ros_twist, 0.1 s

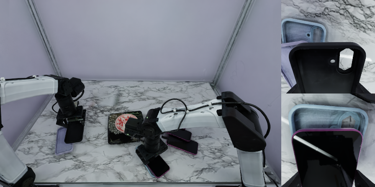R 143 -59 28, 2 -5 -100, 56 -83 6, 71. L 275 303 80, 0 0 -100, 19 -98 0, 74. Camera -175 0 652, 77 -1 -64, 0 -100 2

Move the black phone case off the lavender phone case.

right_twist: {linear: {x: 0.000, y: 0.000, z: 0.000}, angular: {x: 0.00, y: 0.00, z: 0.00}}
right_gripper: {position: 0.058}
left_twist: {linear: {x: 0.035, y: -0.098, z: -0.090}, angular: {x: -0.01, y: 0.04, z: -0.11}}
left_gripper: {position: 0.058}
